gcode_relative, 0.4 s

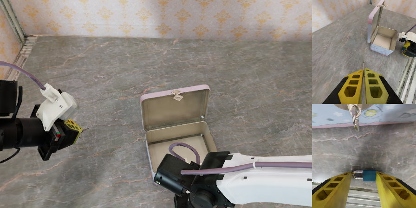R 119 -87 13, 11 2 -99, 21 -98 1, 47. L 231 193 170, 50 -60 -62, -77 -64 0, 0. Camera -98 -19 697, 62 6 -78, 7 -100 -2

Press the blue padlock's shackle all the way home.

T1 G91 G1 X-8.1 Y-2.3 Z-1.9 A-0.8 B2.9 C0.2 S45.2
T2 G91 G1 X0.0 Y0.0 Z0.0 A0.0 B0.0 C0.0 S0.0
